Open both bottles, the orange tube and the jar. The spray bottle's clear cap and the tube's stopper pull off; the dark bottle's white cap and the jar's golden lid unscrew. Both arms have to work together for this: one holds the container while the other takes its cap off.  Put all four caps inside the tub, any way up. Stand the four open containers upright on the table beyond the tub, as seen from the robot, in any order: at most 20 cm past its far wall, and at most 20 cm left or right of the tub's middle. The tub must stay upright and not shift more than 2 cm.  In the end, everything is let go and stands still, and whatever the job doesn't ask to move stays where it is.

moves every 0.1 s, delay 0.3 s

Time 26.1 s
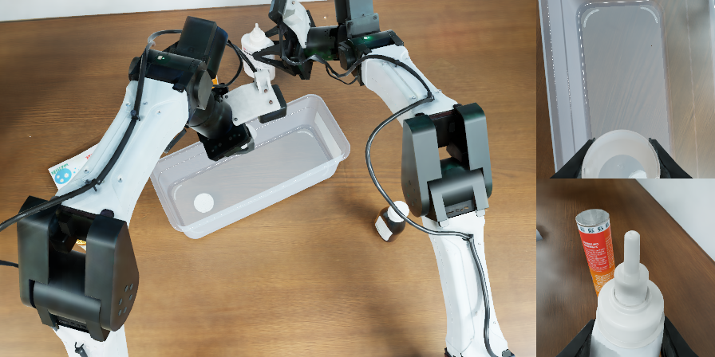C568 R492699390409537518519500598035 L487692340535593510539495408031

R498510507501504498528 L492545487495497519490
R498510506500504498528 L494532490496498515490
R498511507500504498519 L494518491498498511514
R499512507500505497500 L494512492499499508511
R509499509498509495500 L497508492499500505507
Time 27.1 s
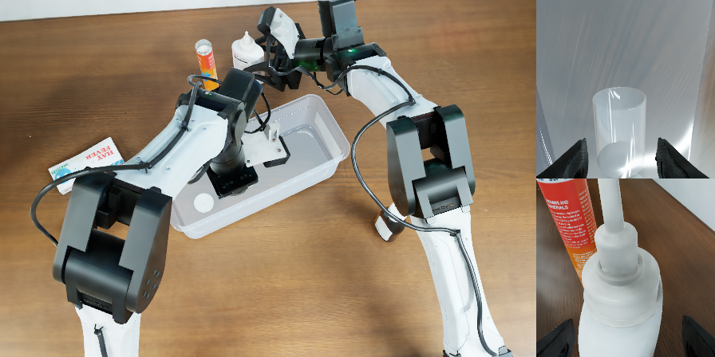C568 R491708391412542521525505597061 L482714334505600502543499410042

R552445457483528477500 L502439496525490470500
R554466449481529476500 L503445497527486469500
R554483443481530475500 L510463488525484472514
R552489439481530474500 L516477480523483474514
R552488437483530474500 L515485476523482477507
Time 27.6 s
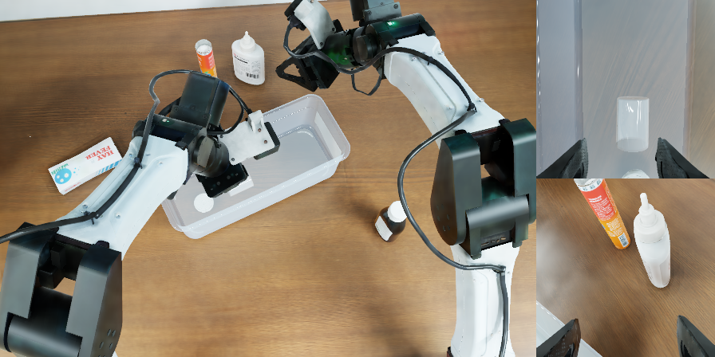C568 R508688374432570524553523582056 L484699336532590531549513414042

R552485438486531475500 L513489474523481479500
R551485437488531475500 L510496474521482481500
R552486437489532475500 L508502476520482483500
R550489439489531477500 L505501479517485485500
R548491440490529478500 L503499484513487487500
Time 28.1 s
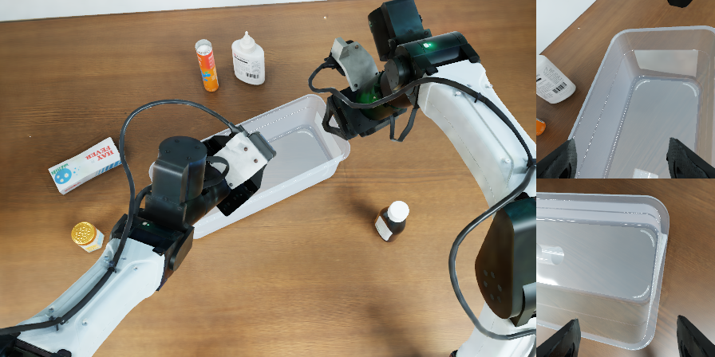C568 R528685345465593513583524551056 L492684334550545574569530434055

R540499451492525481500 L498496491509489490500
R534505461493521483500 L497490495508491491500
R523511480496515486500 L495497496503493495500
R515514494498510489500 L494508495498495498500
R510508502501506492500 L494513495496496499500
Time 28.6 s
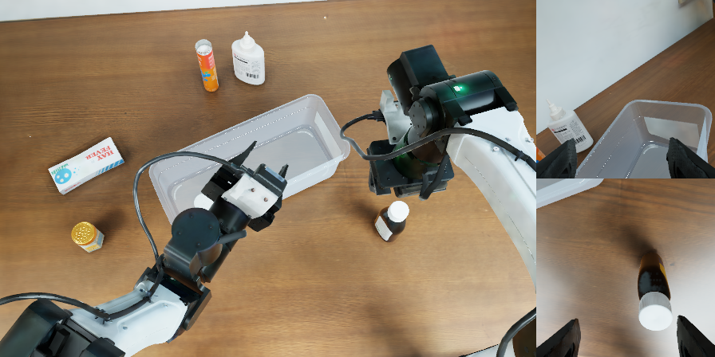C568 R544683318490599499598510516056 L498675330548505587582532453055

R508504503501503493500 L495512494496497499500
R507503504502502494500 L495512494496497500500
R506502504502501494500 L495512493496497500500
R506502504502500494500 L496508495497497500500
R506502504502500494500 L498503497
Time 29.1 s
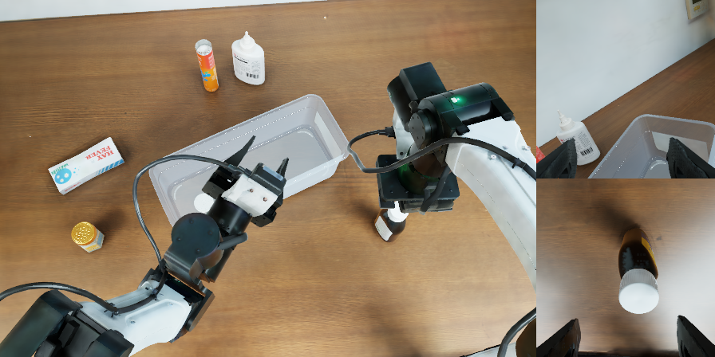C568 R547686314495600493600505506056 L498673330546501589584531456055

R505501504502500495500
R504501502502500496500
R502500502
L500498499
L500498499
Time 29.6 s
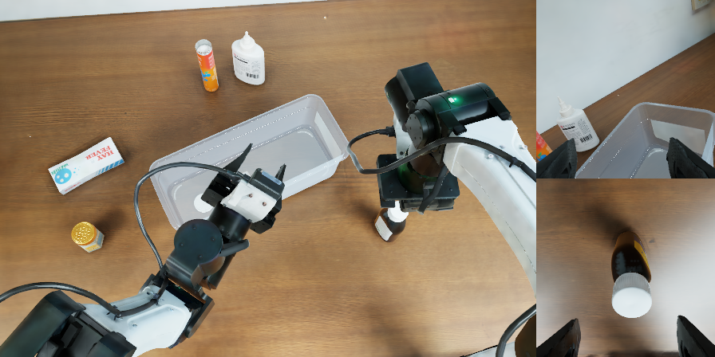C568 R548687315499600495600501505056 L497676329543504590586529458055

hold
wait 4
R500506497499498500500
R500513494498497500500
R502522491498496500500
R502527490498496500500
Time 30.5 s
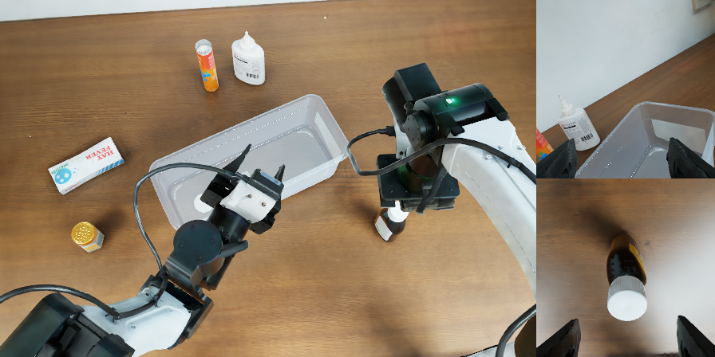C568 R548687315501600496600499505056 L497676329543504590586529458055

R502521494499496500500
R500512498500496500500
R499505501501497501500
R500503500
R500501499500498500480
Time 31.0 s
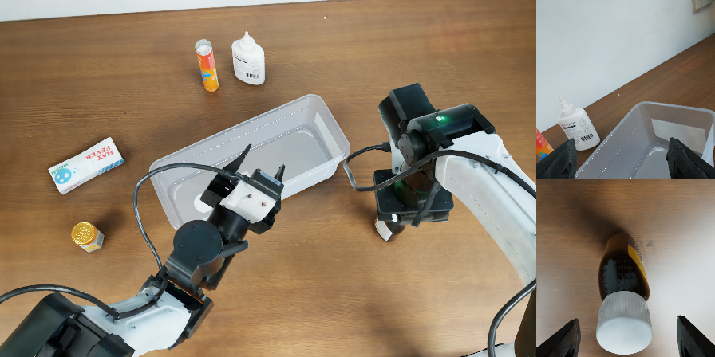C568 R549696313502600494600499507056 L497676329543504590586529458055

R500501499500498500480
R500501500500499500472
R501501500500499500480
R501500499500500500487
R501500499500500500487
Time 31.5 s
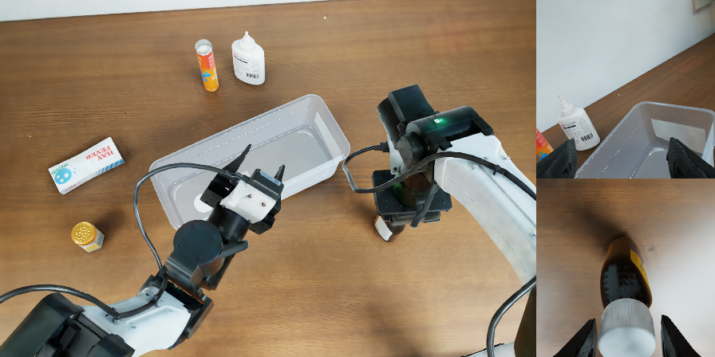C568 R548697313502600495600499508034 L497676329543504590586529458055

R498486504502509503487
R495472509504518506490
R481452514505526509490 L503502495500499499500
R468435521506532511490 L506505489500497499500
R457424527508537512490 L516508484500498499500
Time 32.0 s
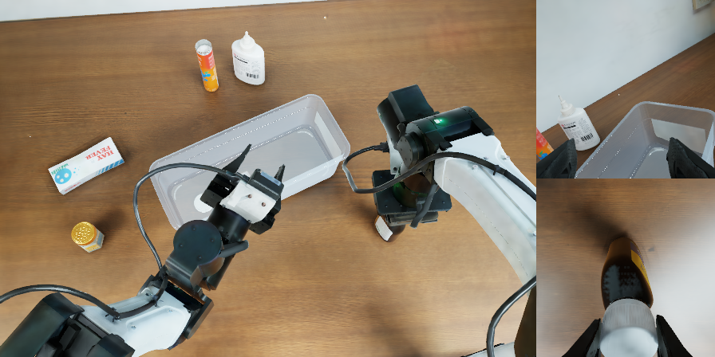C568 R548696313502600495600499506031 L497676329543504590586529458055

R451423527507539513490 L520510483499499499500
R447434535507540514490 L514510499499495499500
R446445542507539514490 L505507513500490497500
R451464546508534513490 L511502522501488497500
R457479547508529512490 L524495524502490496500
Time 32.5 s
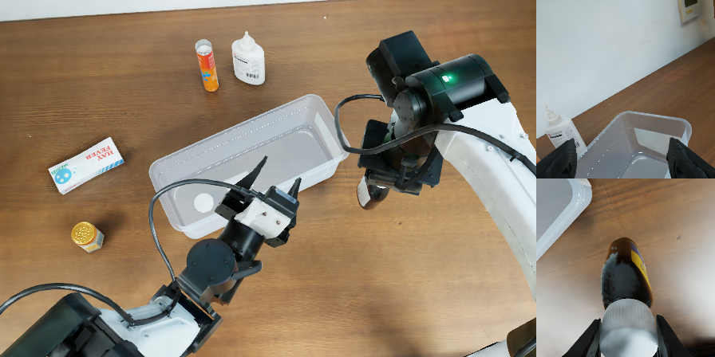C568 R536671321491600503595509472031 L503675323546499589585529456055

R471491534505522509490 L522497521501491497500
R480496525504516508490 L512502519499492498500
R489494513502510505490 L504504514499493499500
R493491508502507504490 L503504509499495499500
R495490505502504503490 L503504506499497499500
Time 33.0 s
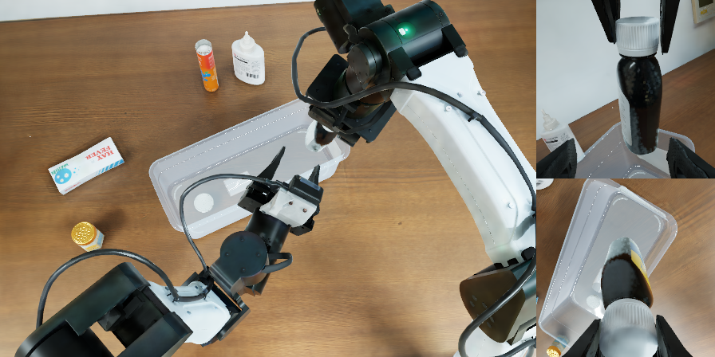C568 R519662337482597516579524444031 L509676328538497592589528464055

R496490504502503503490 L504502505
R496490504502502503490 L505502505
R496490504502502503490 L505502505
R497493502 L503501503
R498497501 L502499501
